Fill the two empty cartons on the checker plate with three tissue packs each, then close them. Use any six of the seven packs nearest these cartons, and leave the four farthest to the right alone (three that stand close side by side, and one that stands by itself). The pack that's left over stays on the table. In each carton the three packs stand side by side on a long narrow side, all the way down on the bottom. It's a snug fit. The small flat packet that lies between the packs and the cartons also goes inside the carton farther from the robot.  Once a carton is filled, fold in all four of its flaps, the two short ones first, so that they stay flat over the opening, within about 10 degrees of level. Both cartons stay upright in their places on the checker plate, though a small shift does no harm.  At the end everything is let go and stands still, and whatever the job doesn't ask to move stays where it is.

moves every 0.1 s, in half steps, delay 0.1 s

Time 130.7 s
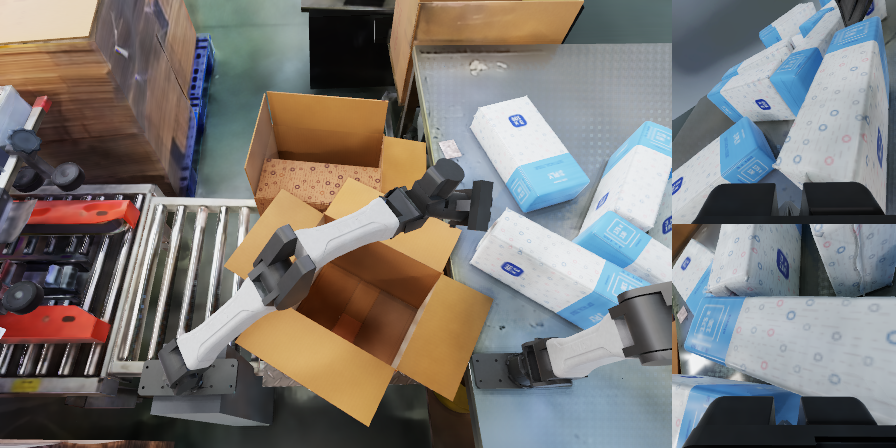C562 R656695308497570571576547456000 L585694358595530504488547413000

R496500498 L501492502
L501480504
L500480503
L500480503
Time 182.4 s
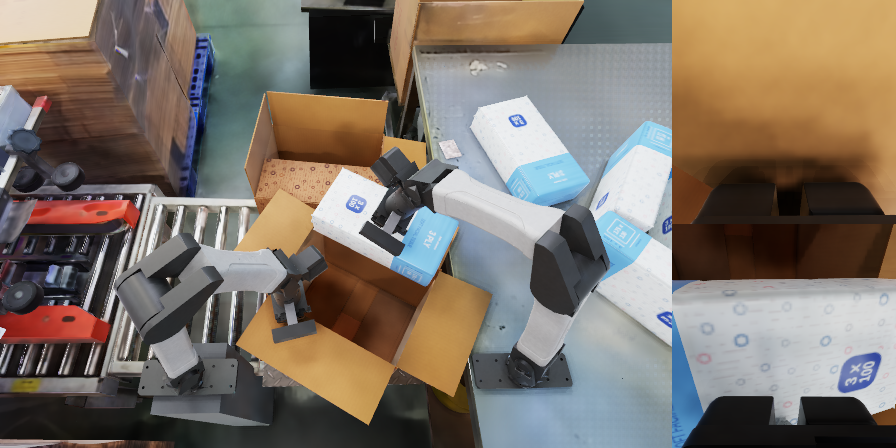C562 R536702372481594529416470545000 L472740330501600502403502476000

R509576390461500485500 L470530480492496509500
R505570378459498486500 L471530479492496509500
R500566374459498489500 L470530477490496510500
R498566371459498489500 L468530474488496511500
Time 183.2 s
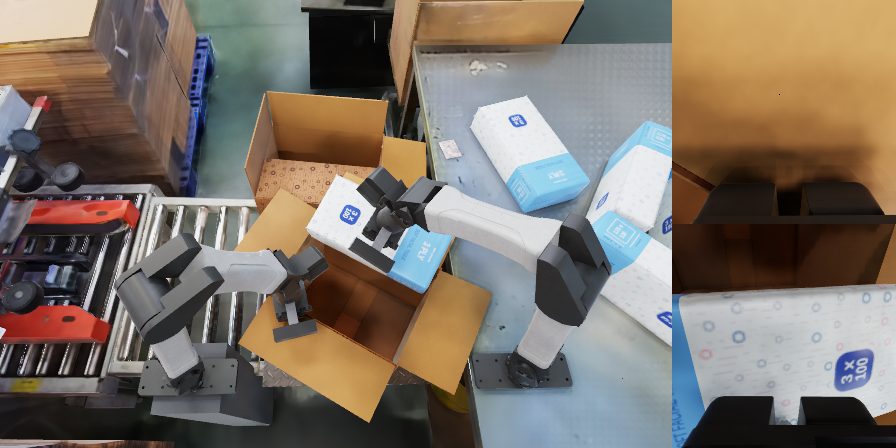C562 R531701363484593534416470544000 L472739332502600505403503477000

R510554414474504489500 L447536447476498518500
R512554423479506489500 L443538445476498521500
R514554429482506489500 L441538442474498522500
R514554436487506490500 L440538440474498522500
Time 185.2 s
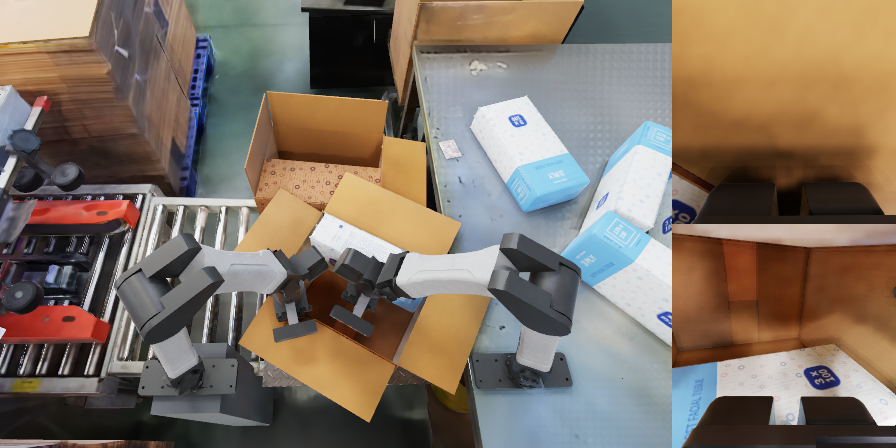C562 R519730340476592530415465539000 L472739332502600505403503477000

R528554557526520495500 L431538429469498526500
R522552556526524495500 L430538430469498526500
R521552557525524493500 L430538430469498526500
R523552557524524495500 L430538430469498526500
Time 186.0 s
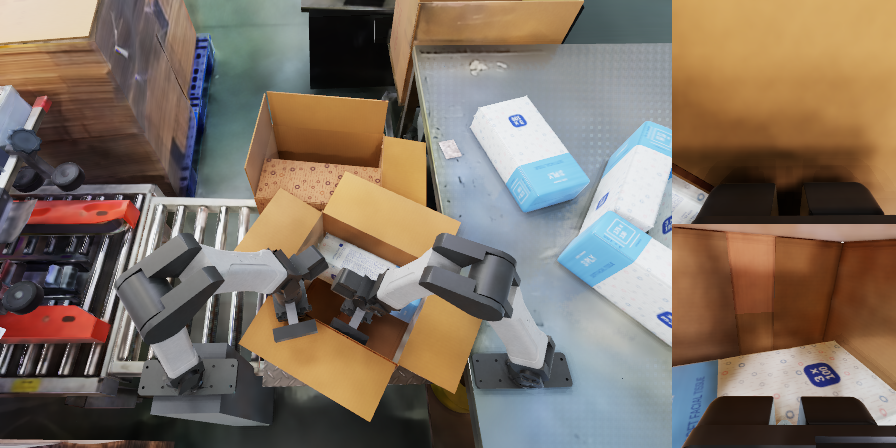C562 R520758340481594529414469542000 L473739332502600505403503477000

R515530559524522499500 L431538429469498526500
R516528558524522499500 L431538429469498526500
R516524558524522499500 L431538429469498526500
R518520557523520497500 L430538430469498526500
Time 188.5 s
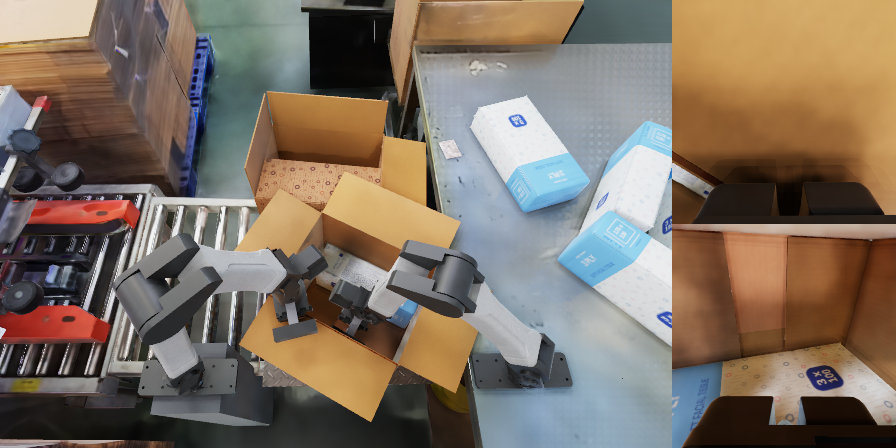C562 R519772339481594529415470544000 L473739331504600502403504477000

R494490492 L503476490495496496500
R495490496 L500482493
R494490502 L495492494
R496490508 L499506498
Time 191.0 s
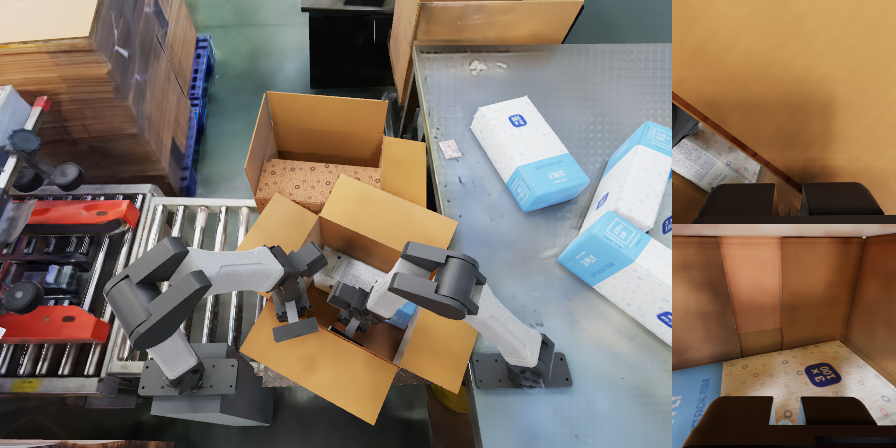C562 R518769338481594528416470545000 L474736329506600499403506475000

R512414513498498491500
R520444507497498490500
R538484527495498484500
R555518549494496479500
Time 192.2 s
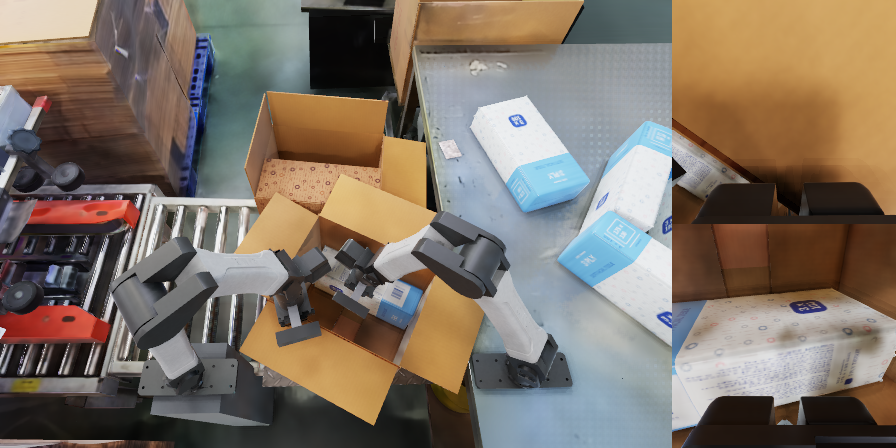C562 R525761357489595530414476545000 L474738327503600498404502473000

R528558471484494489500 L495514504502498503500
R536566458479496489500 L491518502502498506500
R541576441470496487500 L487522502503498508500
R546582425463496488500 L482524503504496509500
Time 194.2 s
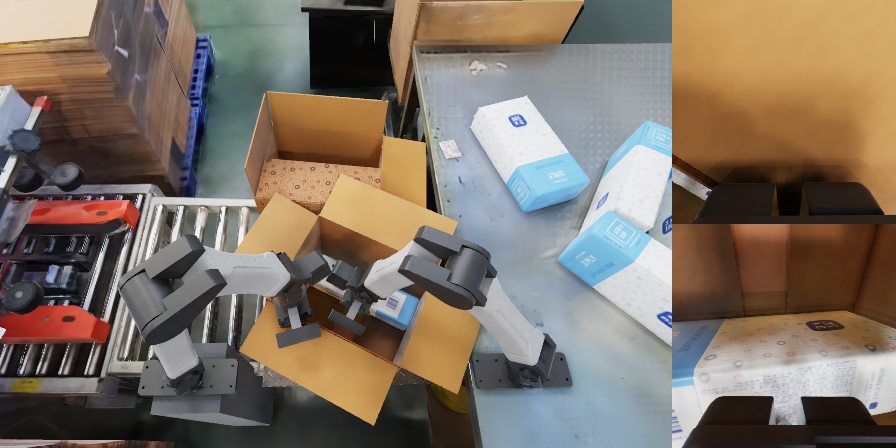C562 R522763348493595530412480543000 L473740327501600499404501472000

R526576408456496498500 L492508503
R530572420462498496500 L492508503
R526566432468498497500 L493506500
R525560441470498497500 L493506500
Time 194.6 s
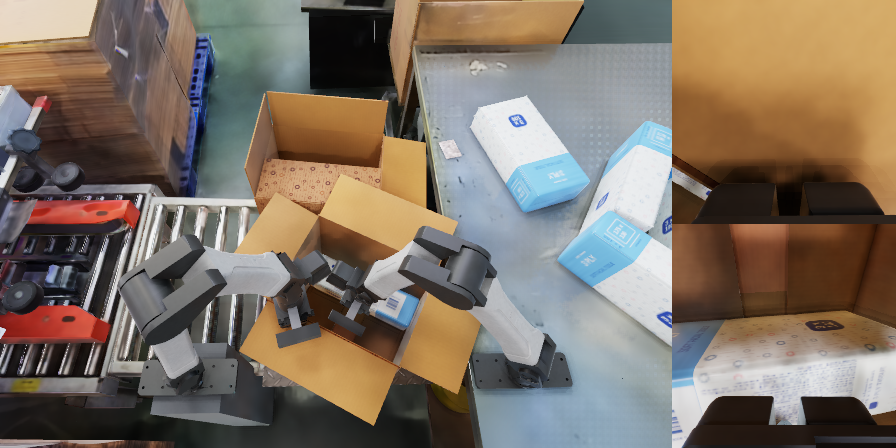C562 R522763348493595530412480544000 L473740327501600499404501472000

R523556447473500498500 L492506499501498504500
R523554450476500498500 L492506499
R517546460480500500500 L500498500500500500500
R511536472486500501500 L508488501499500496500
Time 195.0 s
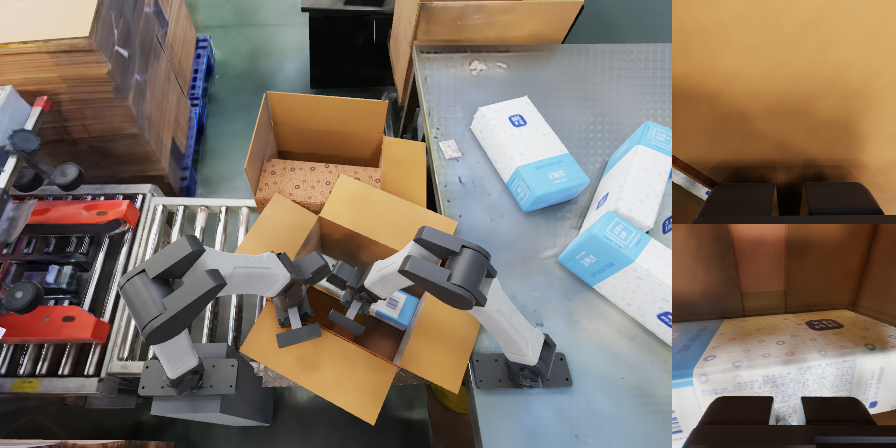C562 R522763348493595530413480544000 L473740327501600499404501472000

R513538470483498500500 L508490501
R511538469483498500500 L508490501
R511538469483498500500 L508490501
R510538467483498500500 L508490501
R510538467483498500500 L508490501
R510538467483498500500 L510490500
R510538467483498500500 L510490500
R511538469483498500500 L508490501
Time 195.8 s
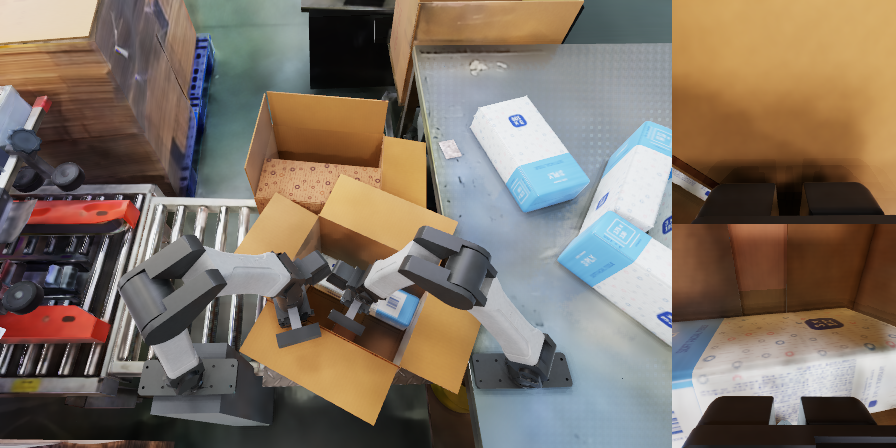C562 R523763348493595531413479544000 L473740327501600499404501472000

R510536470483498500500 L508490501
R509534468483498500500 L507490502
R509534468484498499500 L507490502
R510534467484498499500 L507490502
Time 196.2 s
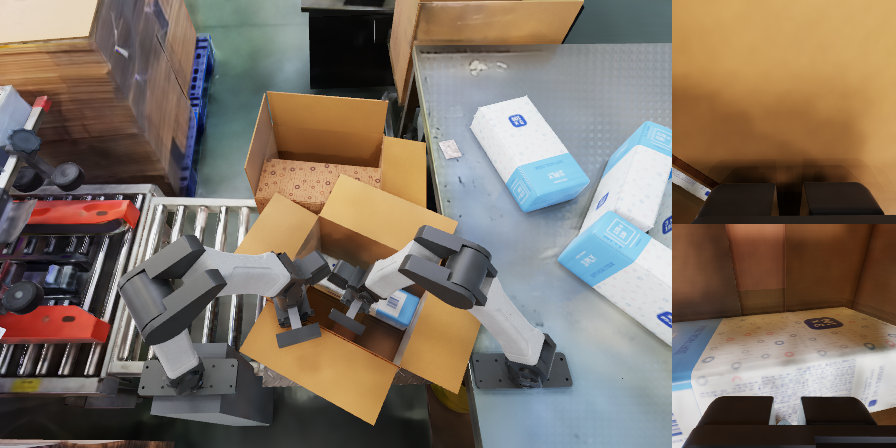C562 R523763348492595531413479545000 L473740327501600499404501472000

R509534468483498498500 L507490502
R510534467483496498500 L507494502
R509534468483496498500 L506496501
R509534468483496498500 L506498501
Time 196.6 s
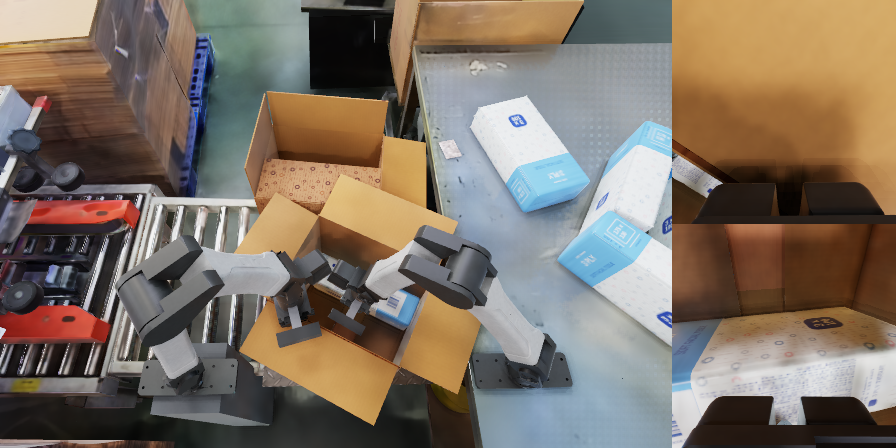C562 R523763348492595531413478545000 L473739328502600500404502472000

R509534466483496498500
R509534466483496498500
R510534467483496498500
R500500500500500500500 L500500500
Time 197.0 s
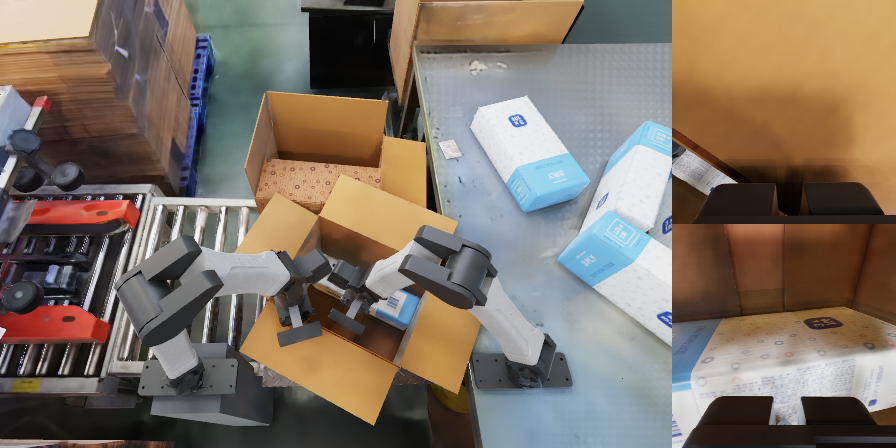C562 R523763349492595531413478545000 L474739328502600500404502472000

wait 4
R506508508
R510512520
R513514528
R516518531
R508498517
R500478500498492497500
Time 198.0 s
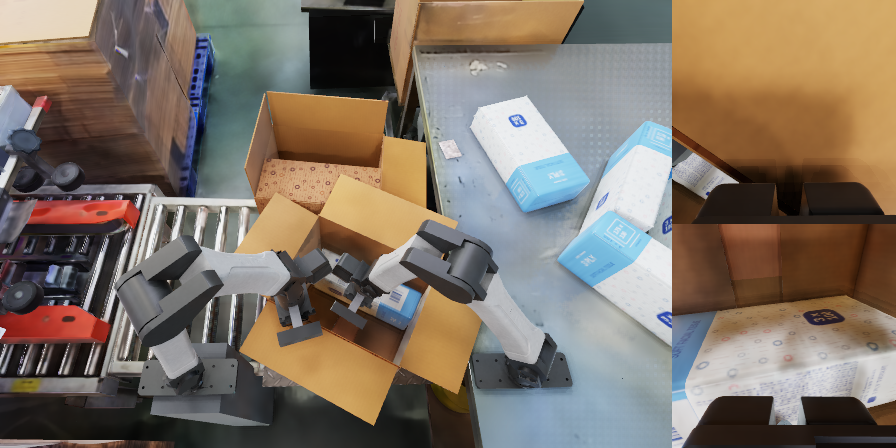C562 R525764353492595532415477548000 L474739328502600499404502472000

R482474463488490501500
R467472437479486506500
R463470425474486509500
R455486411470486513500
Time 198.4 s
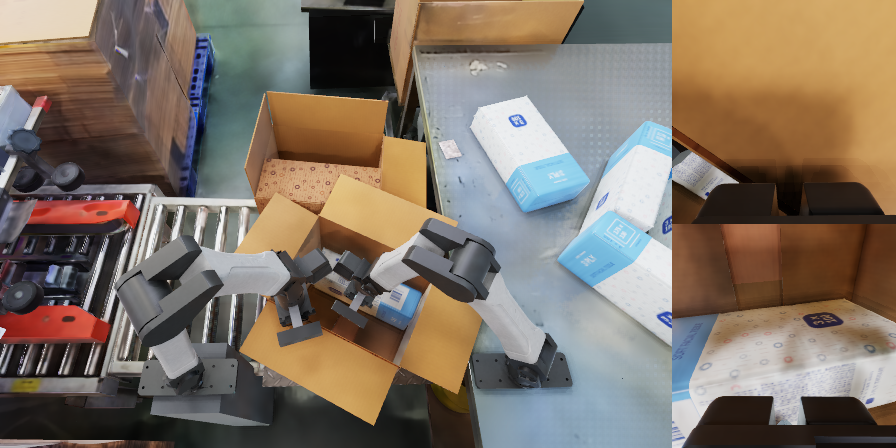C562 R523764348488596524414478546000 L474739328502600499404502472000

R458490421474490512500
R461498429474492512500
R466500438477494510500
R474514452480494510500
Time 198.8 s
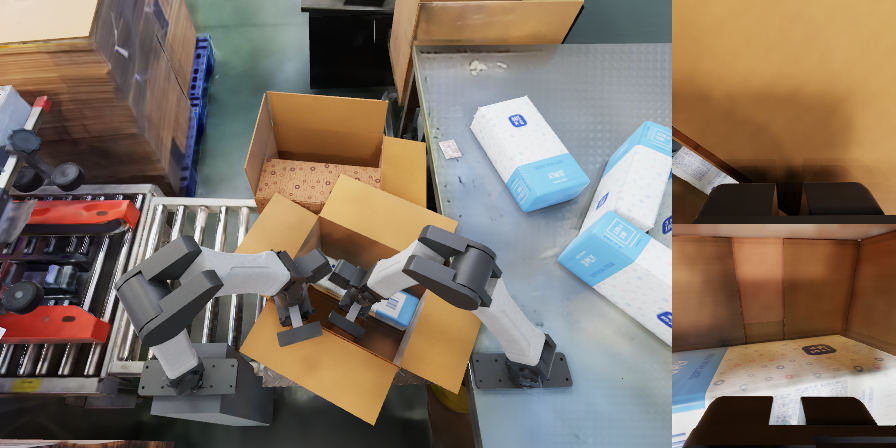C562 R519764341483597516414478546000 L474739328502600499404502472000

R480524467483494508500
R485532476485494506500
R487536480485494506500
R488542481485494506500
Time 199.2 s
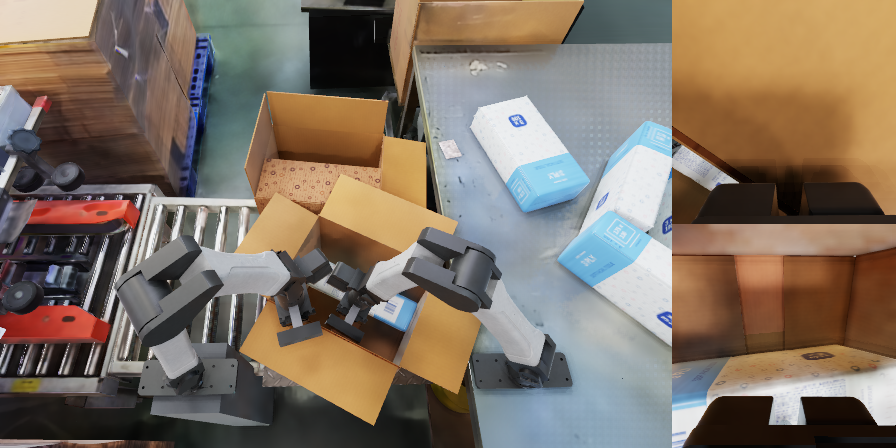C562 R518765339481597512414478546000 L474739328502600499404502472000

R488542481486494508500
R487548482488492507500
R487554482488492507500
R488560484488492507500
R488562484488492507500
R488560484488492507500
R488560484488492507500
R488560484486492508500
R487560482486492508500
R487560482486492508500
R487560480486492508500
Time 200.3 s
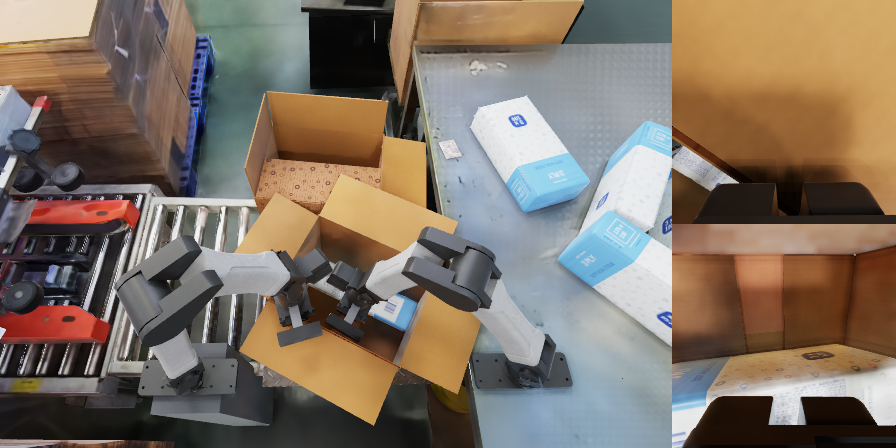C562 R518765339482598512414478547000 L474739328502600499404502472000

R487560480486492508500
R487560480486492508500
R486560478486490508500
R486560478486490508500
R486560478486490508500
R486560478486490508500
R485560476486490508500
R500500500500500500500
hold
R500494497
R500494497
R507496512
R515496526
R521496537506498495500
R525496549514498492500
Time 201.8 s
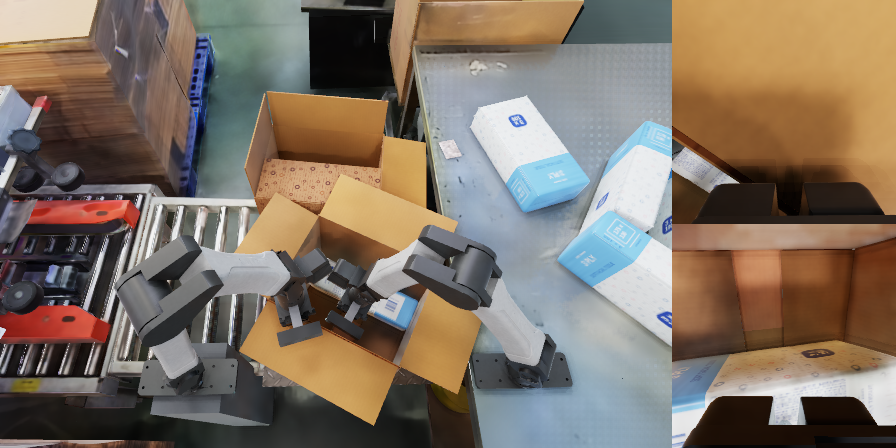C562 R519765341482597513415478548000 L474739328502600499404502472000

R523496547514496492500
R522496546513496490500
R520482540511496492500
R515468534511496492500
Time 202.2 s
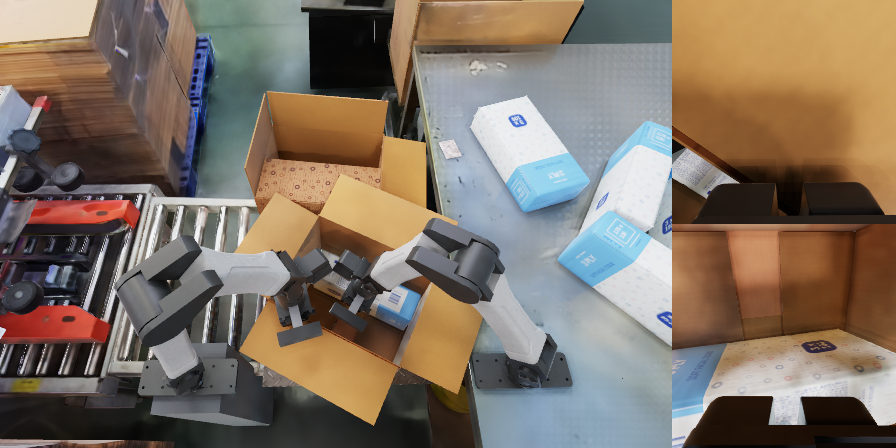C562 R522765346482597514416477549000 L474739328502600499404502472000

R511442524511496492500
R506416518510494493500
R492412496502494499500
R474414479493492508500
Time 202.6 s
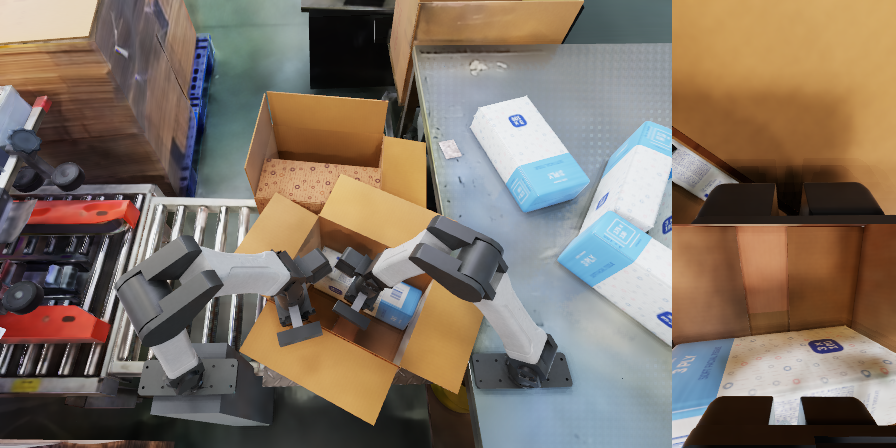C562 R523761345484598512415480549000 L474739328502600499404502472000

R469442466493492508500
R471468459496492505500
R481476472
R491474492
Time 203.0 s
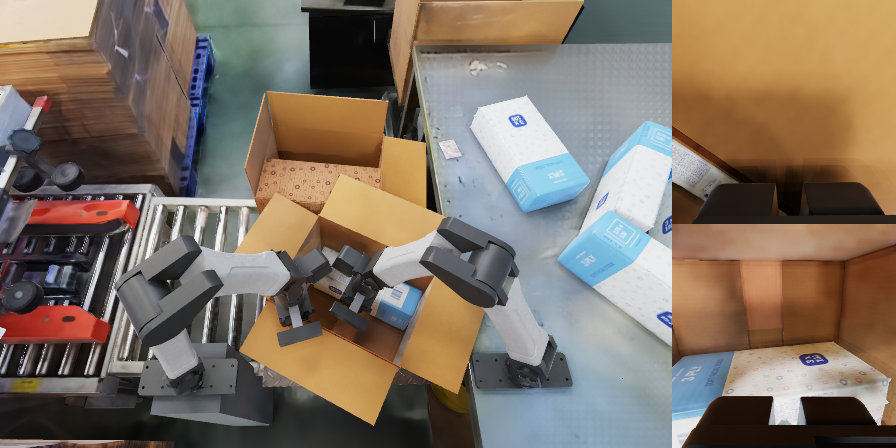C562 R519758340479598505414480546000 L474739328502600499404502472000

R497468512508502501500
R497466520510502500500
R497468520510502500500
R498472517510502500500
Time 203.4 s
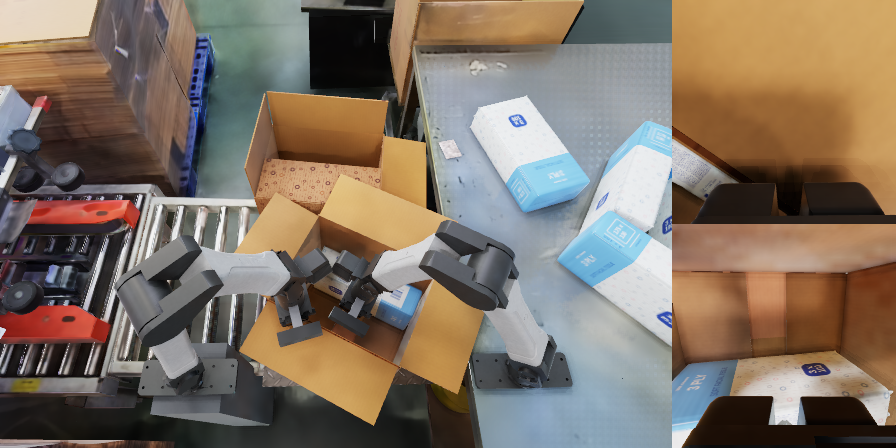C562 R518757337478598503414479546000 L474739328502600499404502472000

R499482516509502498500
R503492510506502498500
R503498508
R501500504
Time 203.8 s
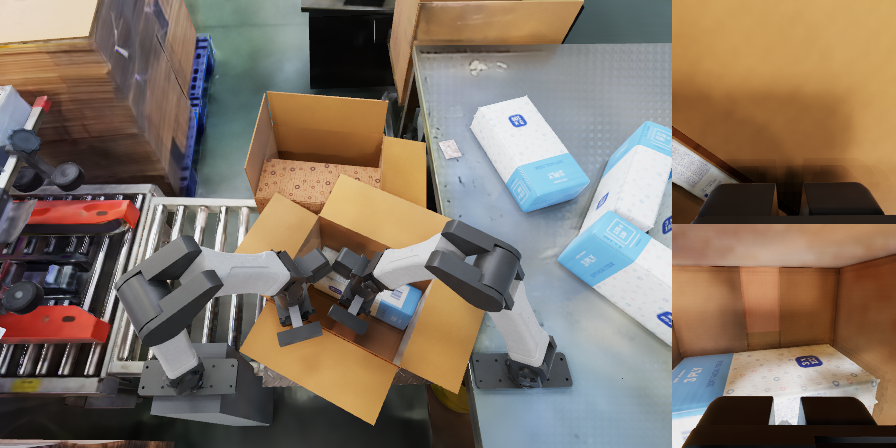C562 R518754339479597506414478546000 L474739328502600499404502472000

hold
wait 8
R488520487494496502500
R479542476488494504500
R477562473489494506500
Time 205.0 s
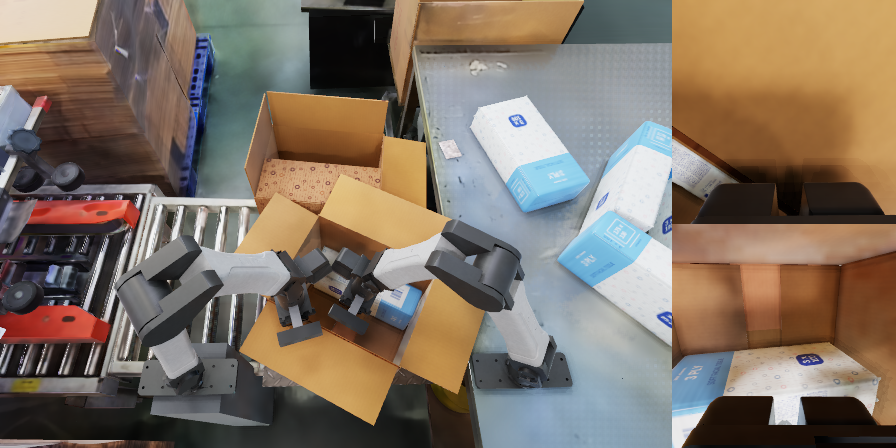C562 R518754339479597507414478546000 L474739328502600499404502472000

R479582469490494503500
R487592470491496502500 L502500499
R487590477494496502500 L500500497
R488572494496498505500
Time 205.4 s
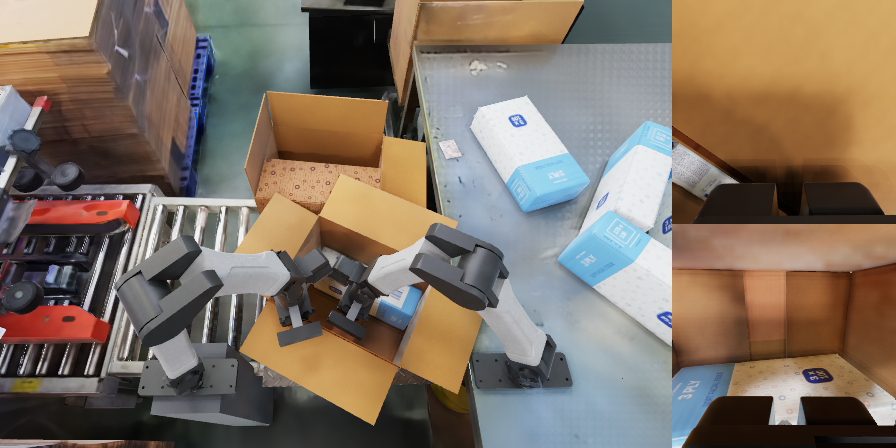C562 R518765336480598504413481545000 L474739328502600499404502472000

R486558505498498507500
R494540522501500504500 L486508488498500507500
R505530536504502502500 L473518481495500514500
R512518546509502498500 L461524472490502517500
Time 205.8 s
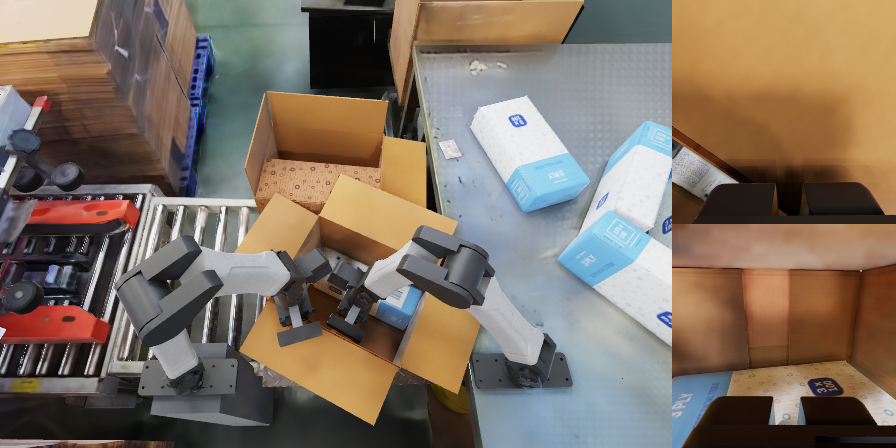C562 R517769338480598504413480546000 L474739328502600499404502472000

R521512551514502495500 L452528463487502520500
R519504551516498495500 L453528461486502521500
R515494556518498494500 L451528459486502521500
R511484552509494498500 L451528459486502521500
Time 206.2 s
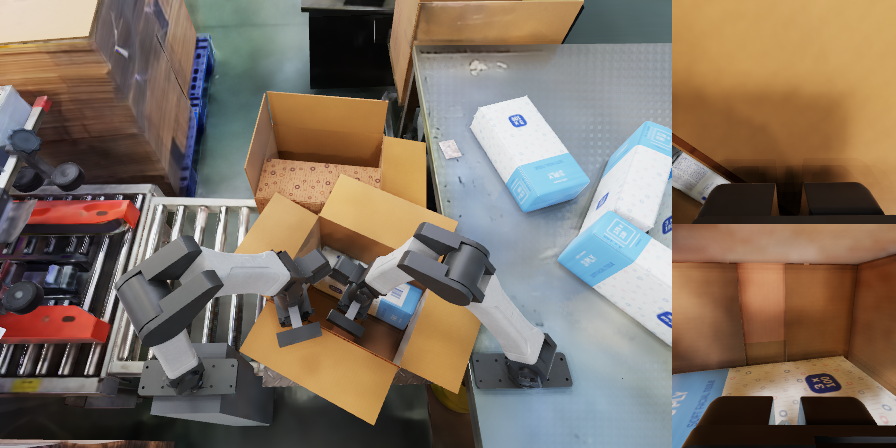C562 R517769339479598504414479546000 L474739327502600499404501472000

R509476548501492504500 L450528460486502521500
R505466544488490511500 L450528460486502521500
R502456539480490517500 L451528459486502521500
R503446540479490521500 L450528460486502521500
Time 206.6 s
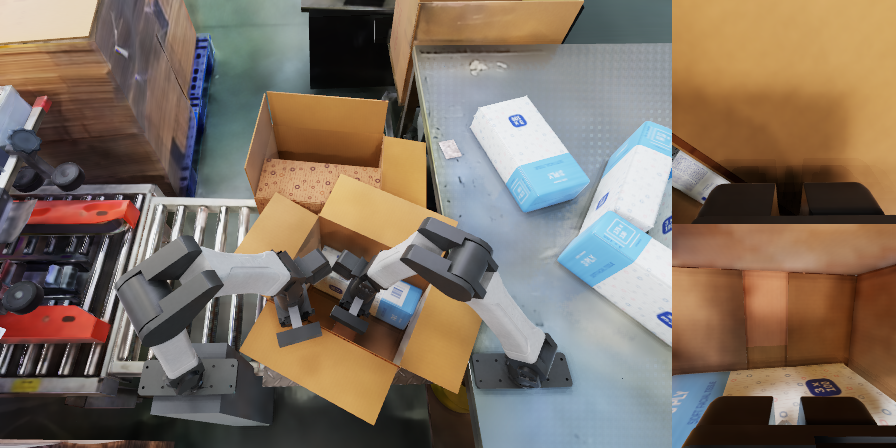C562 R517769339474596492412480544000 L474739327502600499404501472000

R504438545478492524500 L450528460486502521500
R504440552484494525500 L453528461486502521500
R502448556488494524500 L456524465489502518500
R497466540496492518500 L463520471490502517500
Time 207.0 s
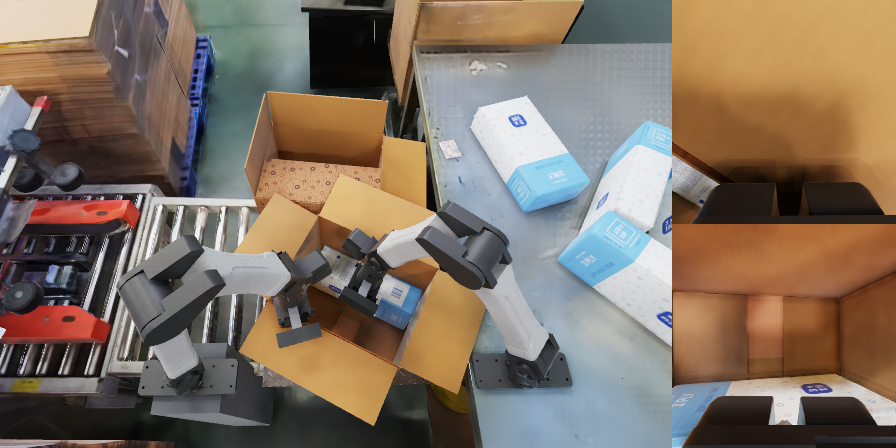C562 R518763343465591479414478547000 L473740326500600498404500473000

R487486500491486512500 L474512482496500511500
R483500460486484505500 L479510489497500510500
R480506447484484505500 L485508494499500506500
R483512445484486502500 L493504498500500503500
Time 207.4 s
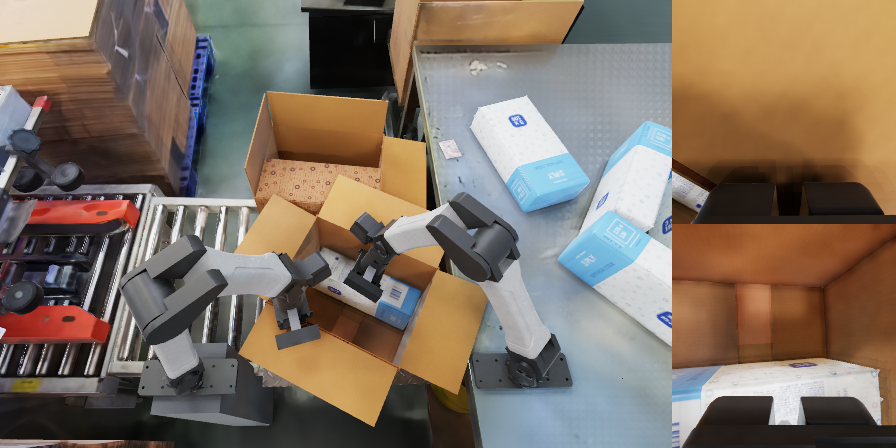C562 R518760348461589478416474547000 L472740326499600497404499473000

R489516446483490500500 L498500501502500499500
R493516455484492499500 L500498503
R497518457486492498500 L504496505
R499518458486492498500 L505494506503498498500
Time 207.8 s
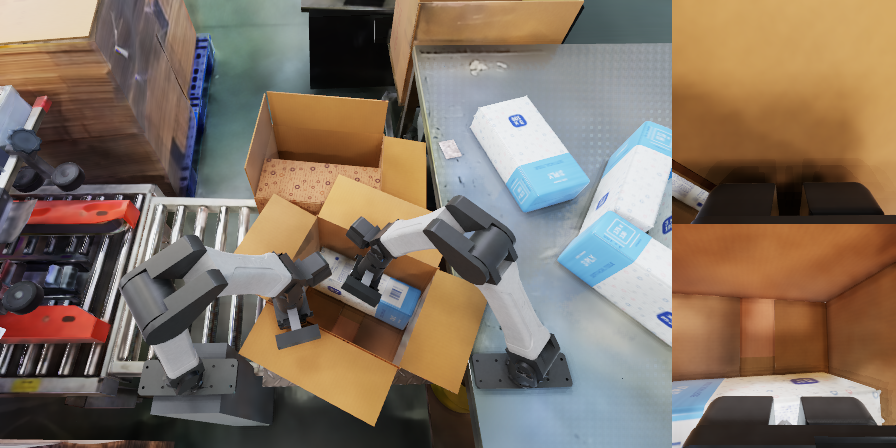C562 R516760343461588474414476545000 L472740326499600498404499473000

R499518458487492500500 L508490507
R499518456486492498500 L512488509504498495500
R499520456486492498500 L516486511505498494500
R501520454486492498500 L517484512504498492500
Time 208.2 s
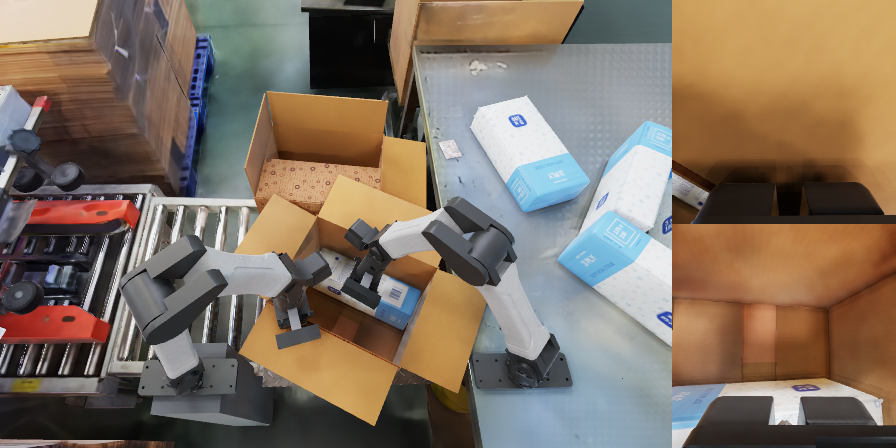C562 R516760341461588472414476544000 L472740326499600498404499473000

R503520460488494497500 L517484512504498492500
R505520466489494498500 L517484512504498492500
R507520470490496497500 L517484512505498494500
R508520471490496497500 L517484512505498494500
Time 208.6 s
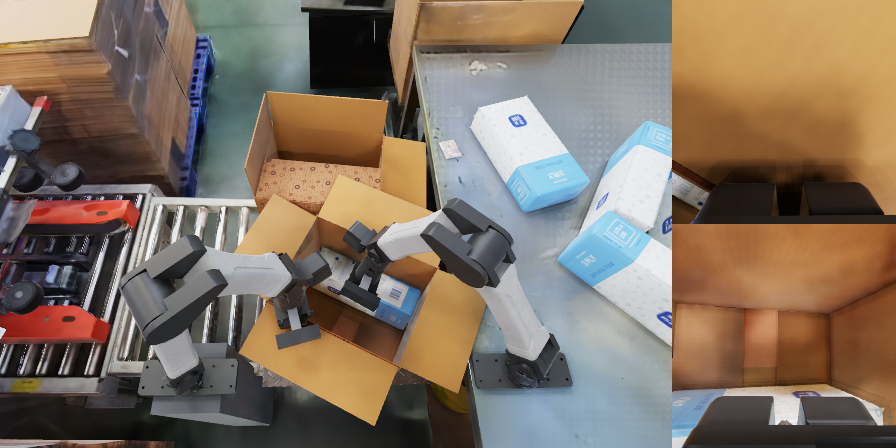C562 R515760340462587470413476543000 L472740326499600498404499473000

R508520471490496497500 L517484512505498494500
R508520471490496497500 L517484512505500494500
R509520473490496497500 L517486512504500492500
R510520477492496496500 L516488511506500491500
R513518480494498495500 L516490511505500494500
